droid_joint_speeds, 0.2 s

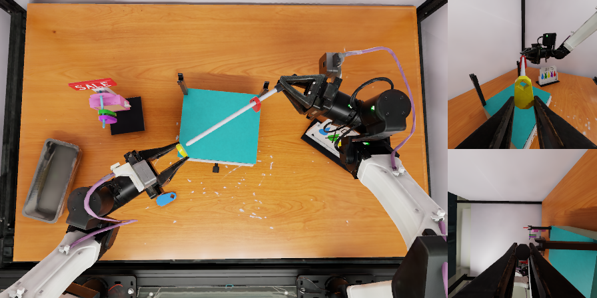R joints 2 115 64 50 -63 90, 474 -134 215, 41 91 0, -1 0 -100, 15. L joints -20 94 26 68 38 0, 336 80 186, 55 -84 0, -84 -55 1, 27. Camera 298 -3 755, 8 -2 -100, 0 -100 2

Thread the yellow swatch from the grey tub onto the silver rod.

[0.00, 0.00, 0.00, 0.00, 0.00, 0.00, 1.00, -0.02, 0.05, 0.07, -0.02, -0.01, 0.00, 0.76]
